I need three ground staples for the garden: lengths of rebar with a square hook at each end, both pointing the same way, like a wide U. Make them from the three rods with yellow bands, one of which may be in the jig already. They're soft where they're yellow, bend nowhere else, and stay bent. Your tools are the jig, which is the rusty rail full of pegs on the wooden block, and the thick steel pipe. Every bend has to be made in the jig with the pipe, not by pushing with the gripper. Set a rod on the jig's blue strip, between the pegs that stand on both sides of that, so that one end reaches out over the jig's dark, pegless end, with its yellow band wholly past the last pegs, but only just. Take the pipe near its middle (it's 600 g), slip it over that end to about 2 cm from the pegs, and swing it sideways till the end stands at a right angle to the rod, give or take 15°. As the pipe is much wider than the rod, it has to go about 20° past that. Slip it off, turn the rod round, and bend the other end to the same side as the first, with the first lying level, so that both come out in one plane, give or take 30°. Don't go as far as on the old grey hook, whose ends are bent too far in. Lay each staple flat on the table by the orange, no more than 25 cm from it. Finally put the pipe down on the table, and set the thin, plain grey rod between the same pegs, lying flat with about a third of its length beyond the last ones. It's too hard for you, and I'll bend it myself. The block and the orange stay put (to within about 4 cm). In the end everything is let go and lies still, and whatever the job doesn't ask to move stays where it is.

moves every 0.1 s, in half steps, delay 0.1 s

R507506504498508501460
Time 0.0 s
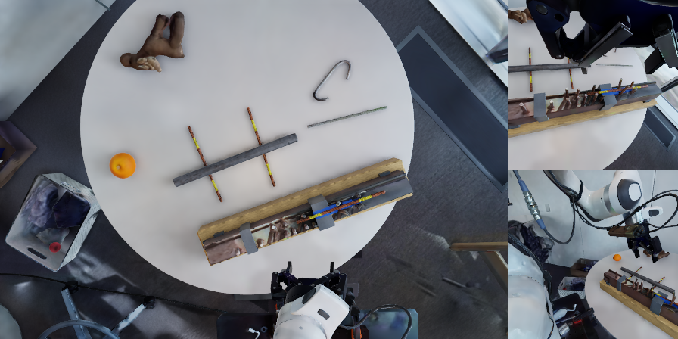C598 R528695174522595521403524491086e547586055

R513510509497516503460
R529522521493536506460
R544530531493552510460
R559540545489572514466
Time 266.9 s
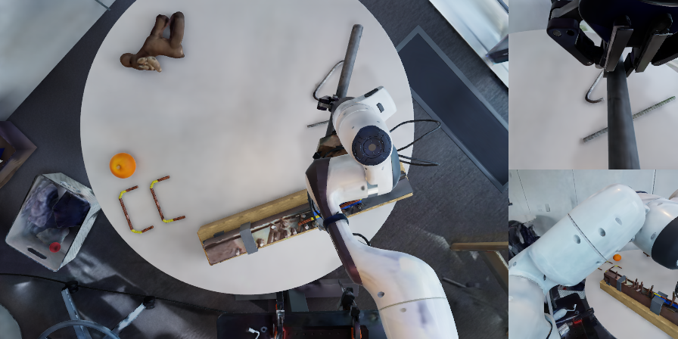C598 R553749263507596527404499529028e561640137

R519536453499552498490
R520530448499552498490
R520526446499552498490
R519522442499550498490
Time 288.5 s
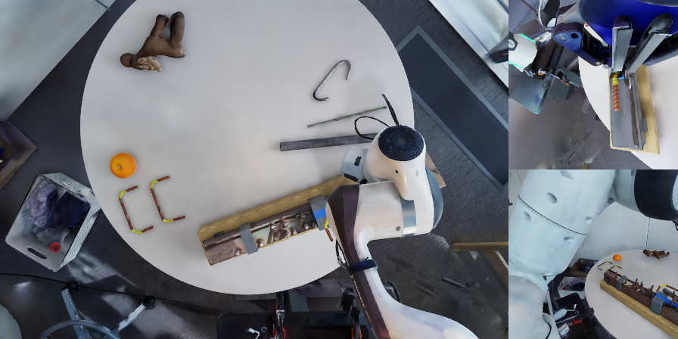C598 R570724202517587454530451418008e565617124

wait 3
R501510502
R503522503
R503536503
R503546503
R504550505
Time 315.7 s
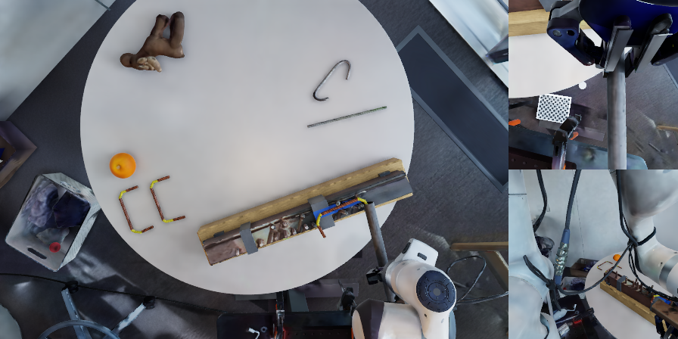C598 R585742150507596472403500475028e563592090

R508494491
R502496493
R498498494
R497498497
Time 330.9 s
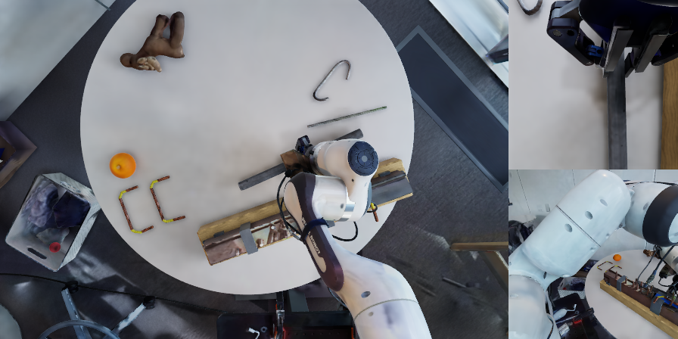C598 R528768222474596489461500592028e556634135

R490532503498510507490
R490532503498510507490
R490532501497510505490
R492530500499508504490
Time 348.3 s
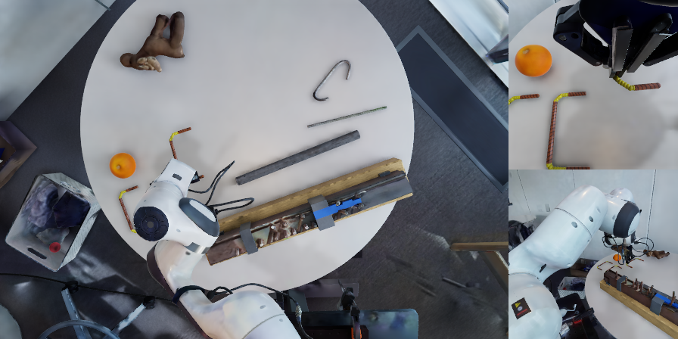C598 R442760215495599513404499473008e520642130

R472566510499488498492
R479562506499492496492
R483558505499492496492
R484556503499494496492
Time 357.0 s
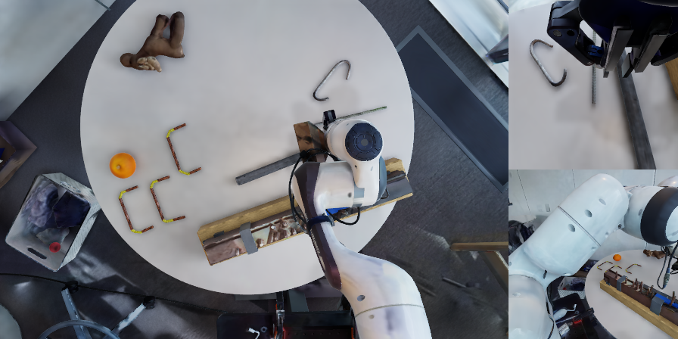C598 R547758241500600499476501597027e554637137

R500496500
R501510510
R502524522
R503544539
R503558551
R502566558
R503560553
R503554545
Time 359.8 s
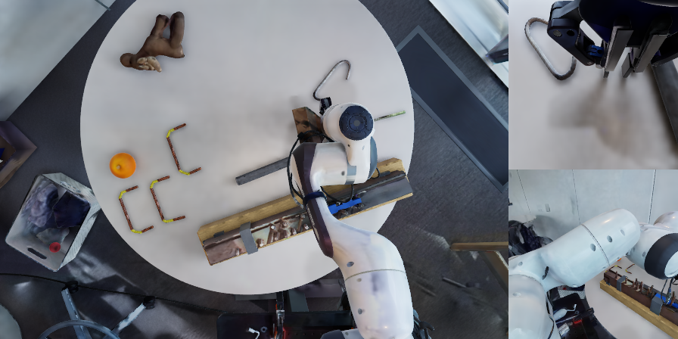C598 R547775250499600500476500597027e553657142

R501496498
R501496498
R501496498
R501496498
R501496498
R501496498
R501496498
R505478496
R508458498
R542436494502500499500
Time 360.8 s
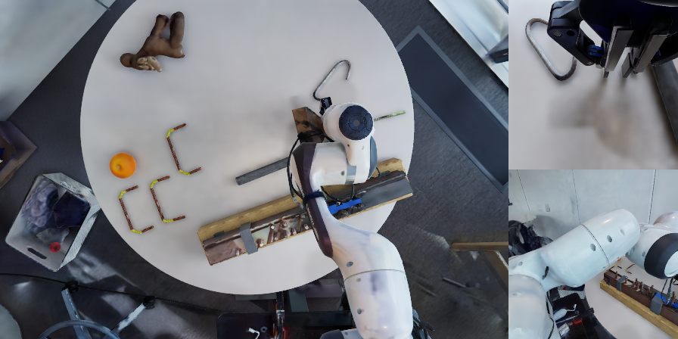C598 R548774250500600500476500597027e554656141

R574418489
R609420481502500501500
R629426472503498503500
R622442468
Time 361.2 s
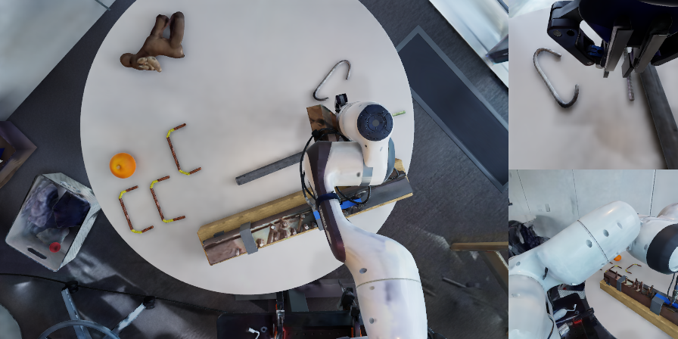C598 R565763251502600502475498597027e559649140

R604452470504498505500
R568466476506498505500
R539474482506498505500
R511482486506498505500
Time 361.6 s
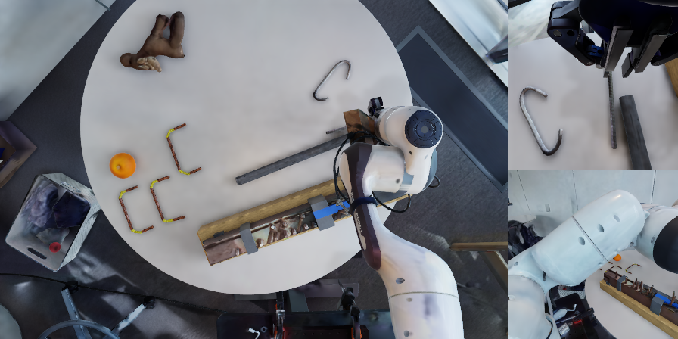C598 R579758249503600503475498597027e565644138

R495488489504500505500
R487490491504500505500
R488492493504500505500
R488492493504500505500
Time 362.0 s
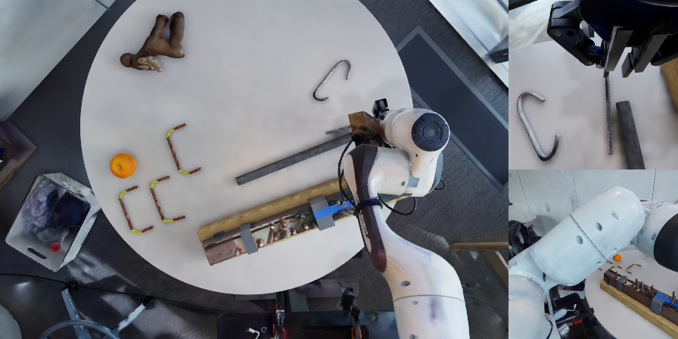C598 R580758249503600503475498597027e565643138

R488490495504500505500
R488492493
R491494492
R496498495
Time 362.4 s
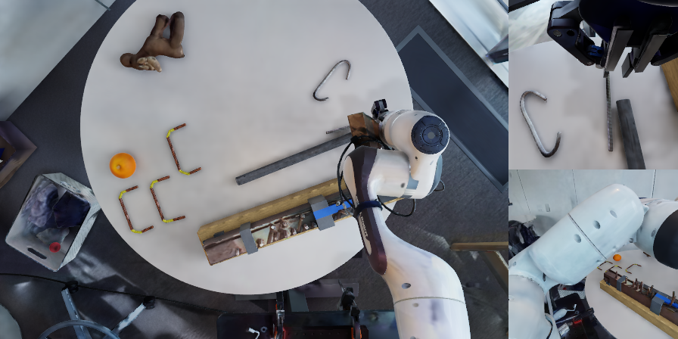C598 R578757248501600505474496597027e565641137

hold
hold
hold
hold
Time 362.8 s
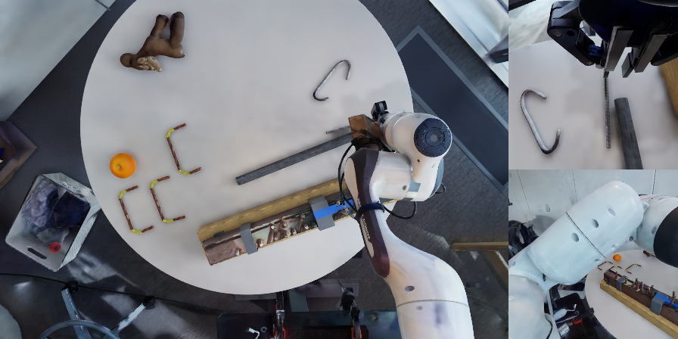C598 R578757247500600505475496597027e566640137

R499502504
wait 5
R517514509500500500495
R534526517500500500495
R556542527
R568554532
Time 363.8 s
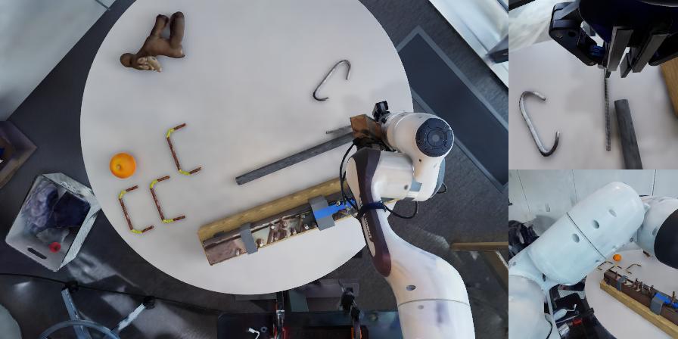C598 R583759249500600505475495597022e568644138

R568558534
R555550532
R538546529
R523542522
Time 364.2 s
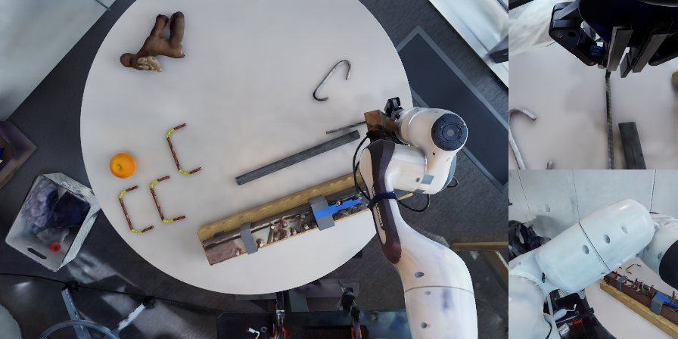C598 R591766252500600506475495597022e571653139

R514540519
R510536514
R510526512
R509522508
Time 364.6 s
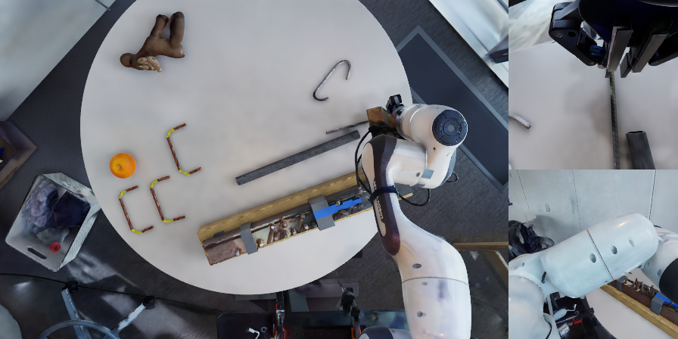C598 R592770253500600506475494597022e571659140

R506522507
R505522503
R502524501
R502522501
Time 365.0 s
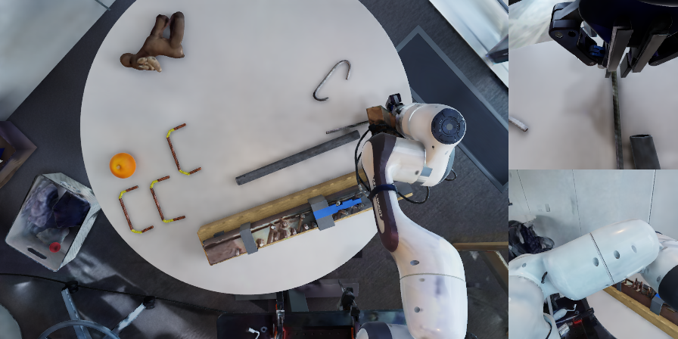C598 R592772254500600506475494597022e572662140

R502516501
R502510501
R502506501
R502504501
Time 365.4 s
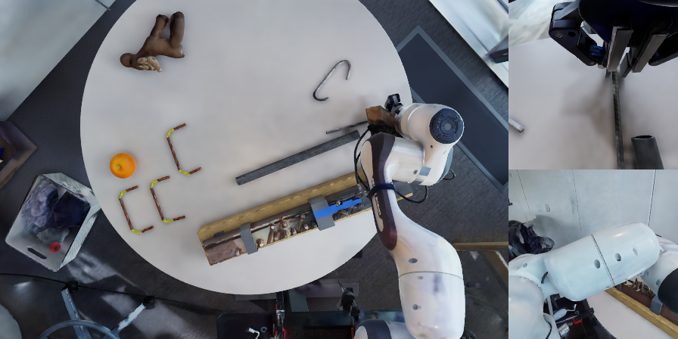C598 R593774254500600506475494597022e572664140

R502506499
R500506500
R500506500
hold
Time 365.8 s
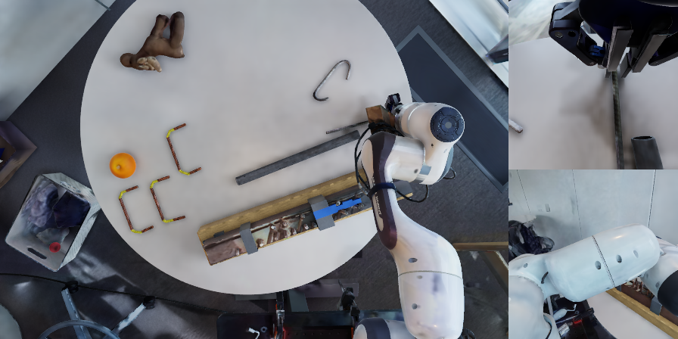C598 R593774254500600505475495597022e572665140

hold
hold
hold
hold
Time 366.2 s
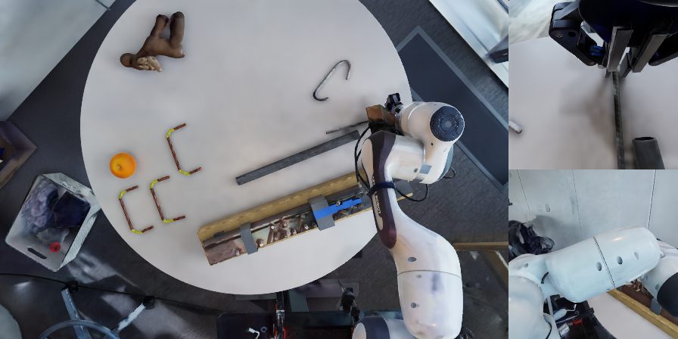C598 R593774254500600505475495597022e572666140

hold
hold
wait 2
R502500499499500498479
R502500499499500498479
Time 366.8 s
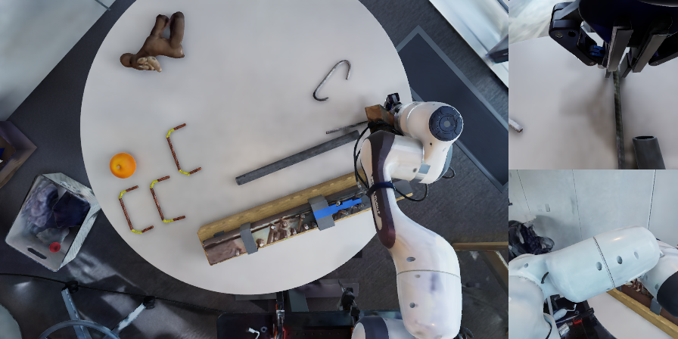C598 R593774254500600505474496597018e571666140

R502500499500500500482
R500500500500500500492
R500500500500500500492
R500500500500500500492
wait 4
R499480498
R499462498
R494422485
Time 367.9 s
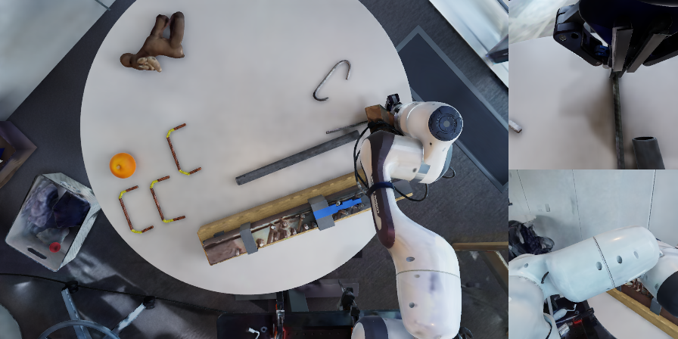C598 R593773254501600505474495596008e571663140

R489384470
R479352444498496499492
R471336423496496499492
R466330404494494500492
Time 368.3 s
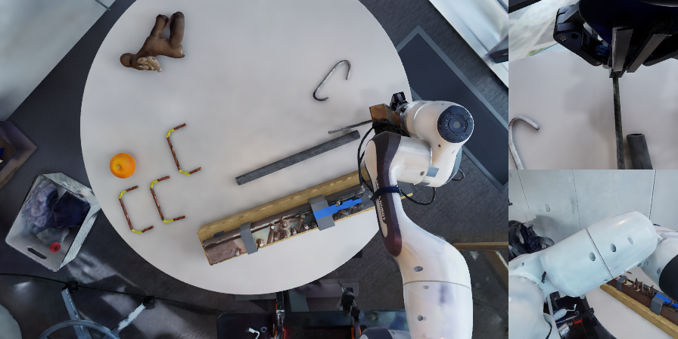C598 R592755253501600505473495596008e570648137

R460334393494494500492
R455344374494492500492
R449354361494492500492
R439382341494492500492
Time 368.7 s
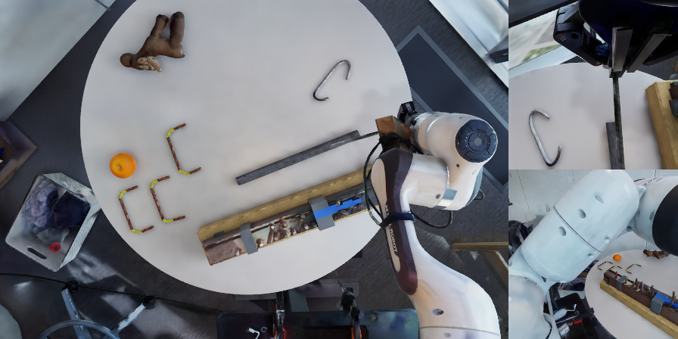C598 R587733242501600504471497596008e568625128

R432404324494490500492
R427440315496490499492
R427464315498490499492
R436482333499492498492
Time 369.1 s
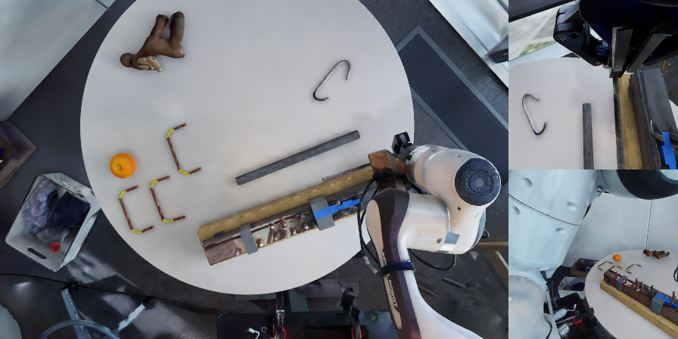C598 R578724221501600499468501595008e564607115

R444488352501494498492
R459492389503496497492
R469496417506496498492
R480494447506498498492
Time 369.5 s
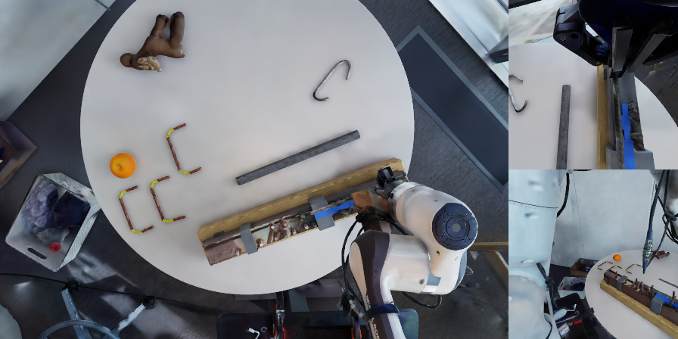C598 R573725206501600498466502594008e561600106

R487494469506500498492
R489490483506500498492
R490490488506500498492
R491488490506500498492
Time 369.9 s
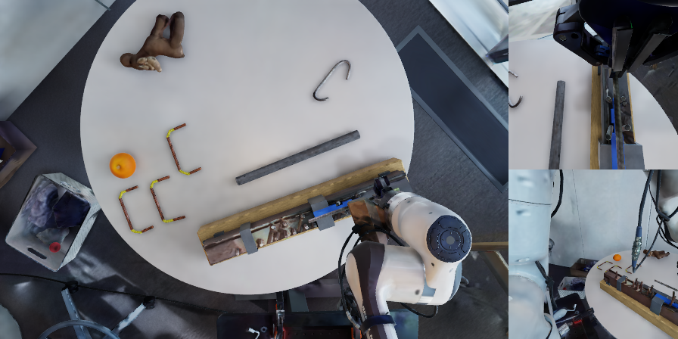C598 R572725204501600498465502594008e561598103

R491488490506500498492
R491488490
R495490491
R498494494
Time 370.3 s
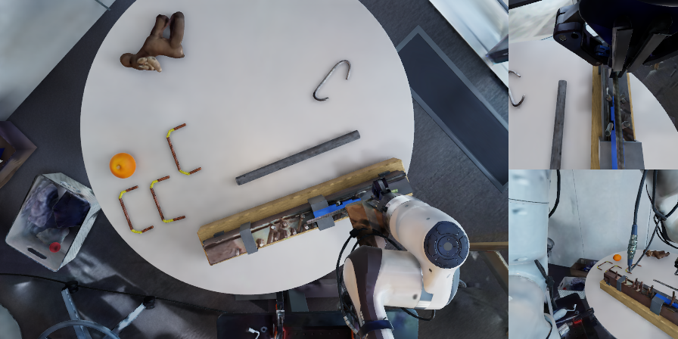C598 R571724203501600500465500594008e560597102

R504500499
R506502500
R507504502
R506504505
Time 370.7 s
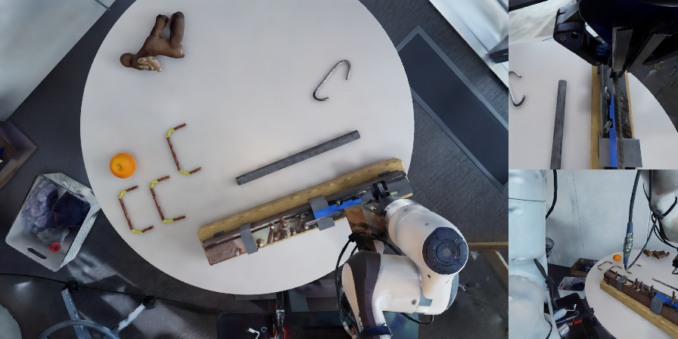C598 R571724202501600500466500594008e560596100

R504504505
R499504504
R499504504
R499504504
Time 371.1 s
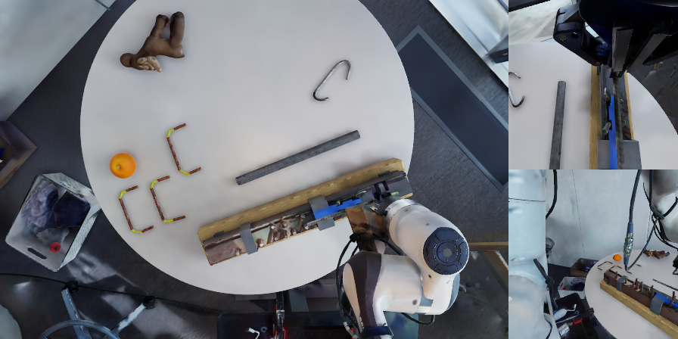C598 R571724202502600500465500594008e560597101

R501504504
R501504504
R502514508
R501526510
R502538508
R504544505
R504546501
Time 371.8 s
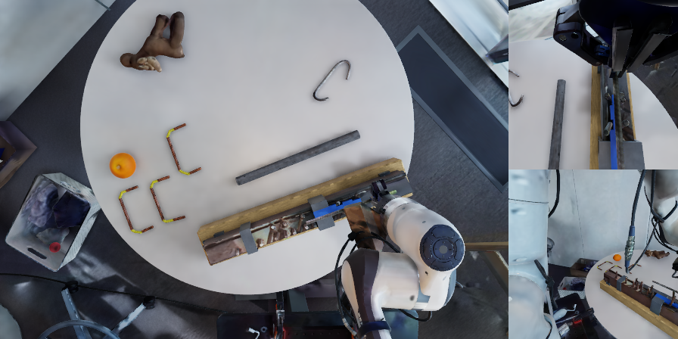C598 R571728203502600500465500594008e561598103

R504544499
R503530497
R505528494
R504524493
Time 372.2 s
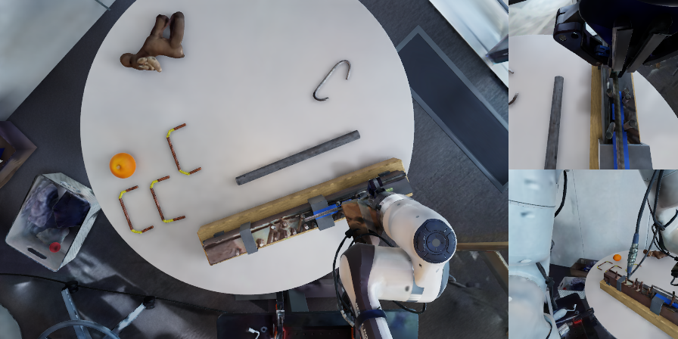C598 R571734203501600500465500594008e562600106

R505524490
R505518490
R505516490
R505516490
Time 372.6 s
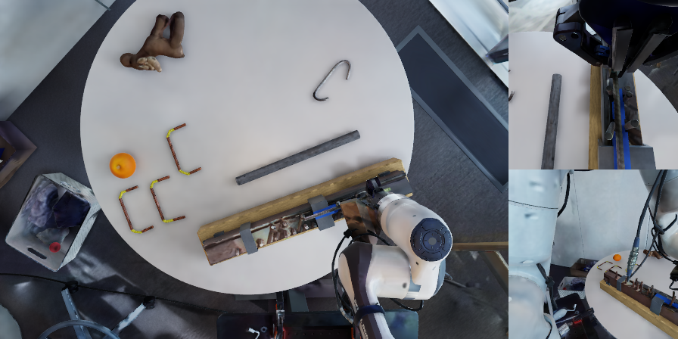C598 R571737202501600500465500594008e562601108

R505516490
R505518490
R505516490
R506510492
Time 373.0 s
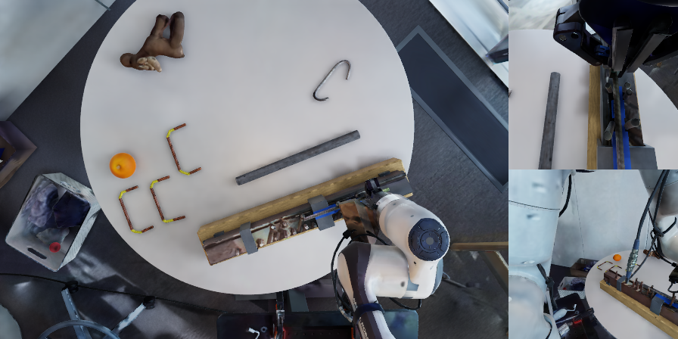C598 R571739201501600500465500594008e562601108

R507506494
R507502494
R507500494
R507500494
R507500494
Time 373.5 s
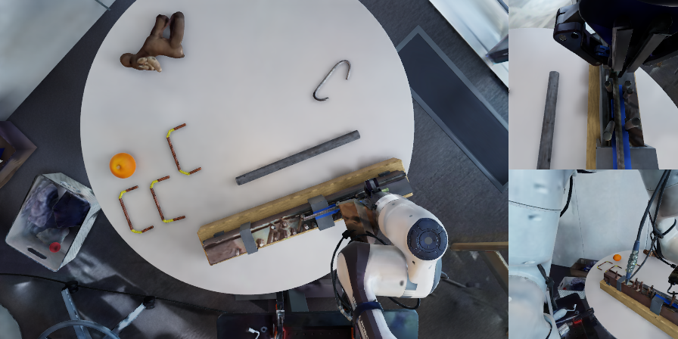C598 R572740201501600500466500594008e562602109

R503500495
R501498498
hold
R498496499
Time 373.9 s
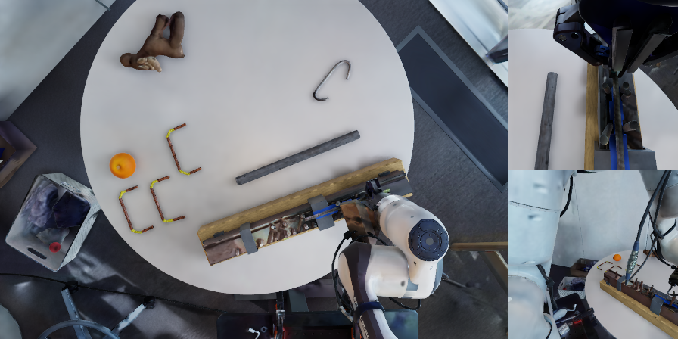C598 R572741201501600500466500594008e562602109

R498496499
R498496499
R498496499
R499496498
hold
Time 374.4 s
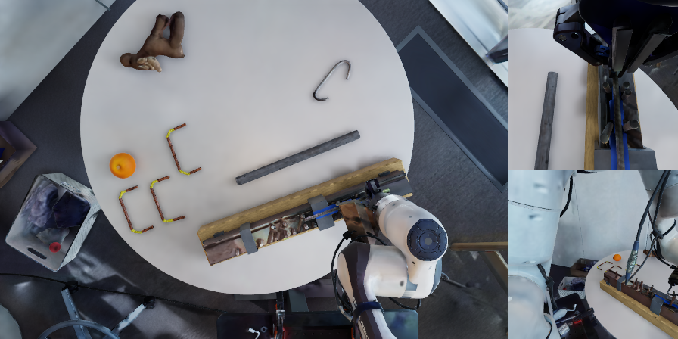C598 R572740201502600500465500594008e562602109

hold
hold
hold
hold
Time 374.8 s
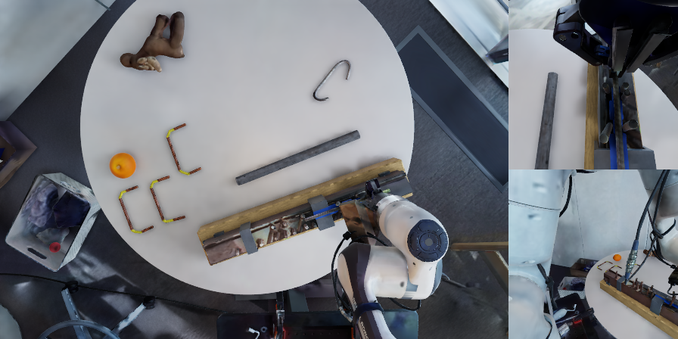C598 R572740201502600500465500594008e562601108

hold
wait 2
R499500502500500500516
R499500502500500500516
R499500502500500500516
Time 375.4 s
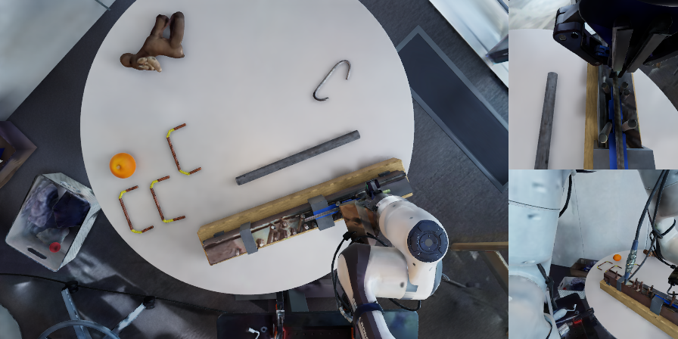C598 R572740201502600500465500594018e562601108

R500502500500500500506
R500502500
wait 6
R500482500
R500464500
R497420490
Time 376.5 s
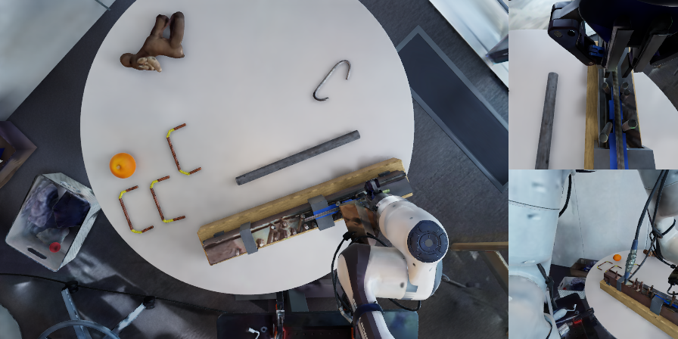C598 R572738201502600501465500594024e562600105

R495382476
R493348460
R487332448497500505500
R483330441498500507500
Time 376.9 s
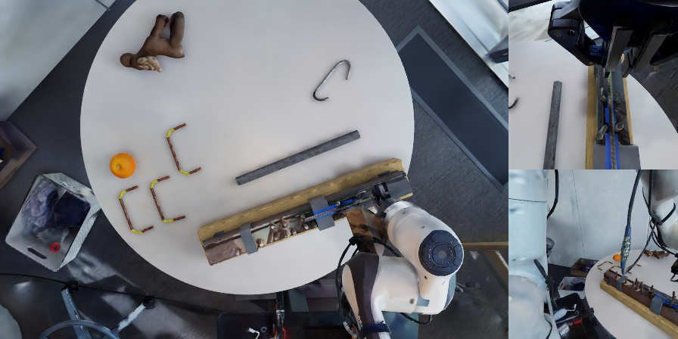C598 R573718198503600501467500594024e559594095

R481336437498498507500
R483360442498496507500
R485382448498494507500
R486416458498494507500
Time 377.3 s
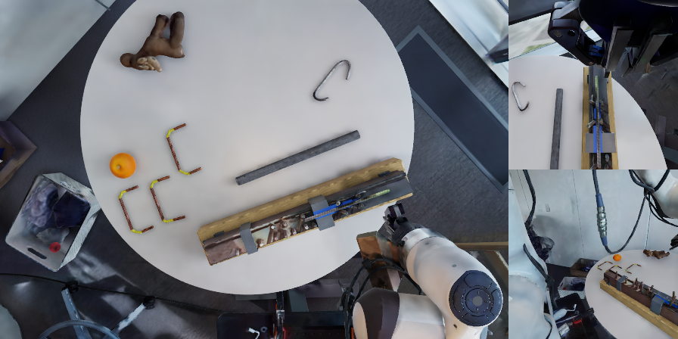C598 R572698192503600501468500595024e557589082

R487440469498494507500
R490468480498494507500
R490486488498494507500
R491496492498494507500
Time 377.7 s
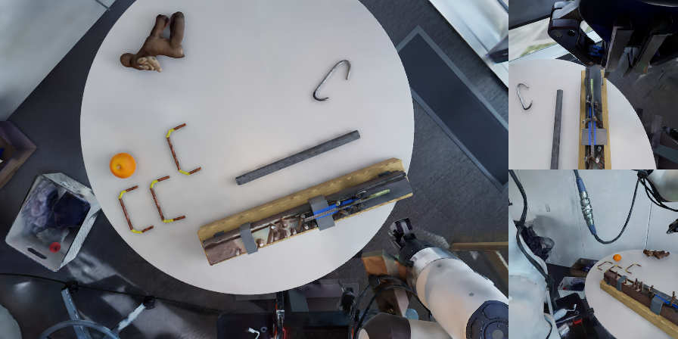C598 R571690189503600501468500595024e555587075

R492500494498494507500
R492498494498494507500
R494498495497496505500
R499496498
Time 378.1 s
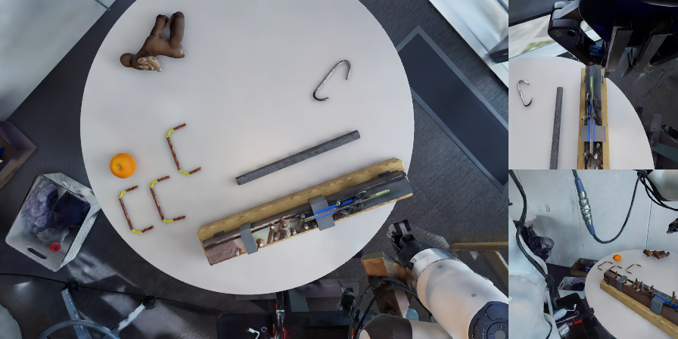C598 R571691188500600500466500594024e555587075

R500496500
R499496502
R499496504
R499496504
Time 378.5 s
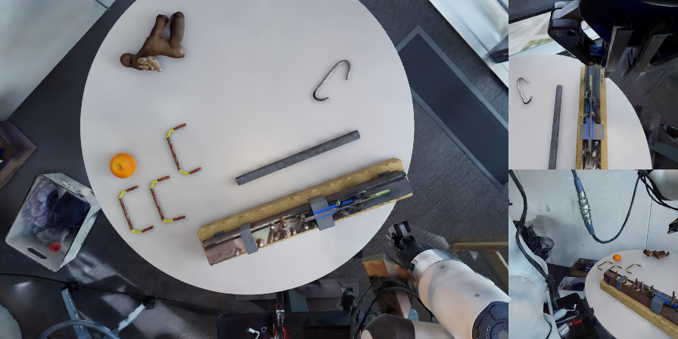C598 R570691188500600499465500594024e555587075

R501496504
R501498504
hold
hold
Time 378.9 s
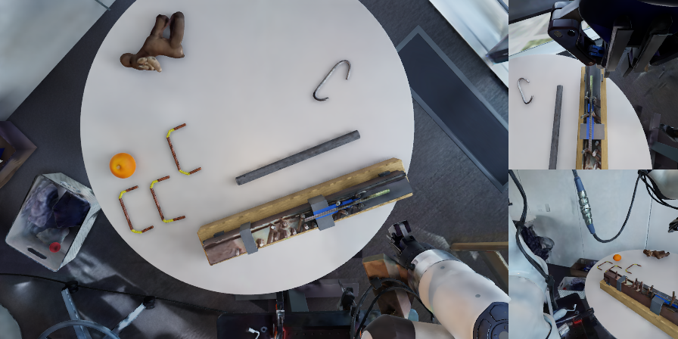C598 R570690188500600500465500594024e555587075

hold
hold
hold
hold
